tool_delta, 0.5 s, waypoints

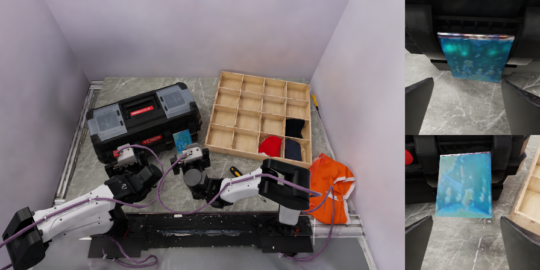R -47 835 420, -29 12 95, 95 -3 30, 85. L -271 853 380, -44 34 83, 89 3 46, 85. Camera 956, 1 86 52, 100 -1 0

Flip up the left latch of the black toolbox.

R513498524501503504501 L503512520495500500501
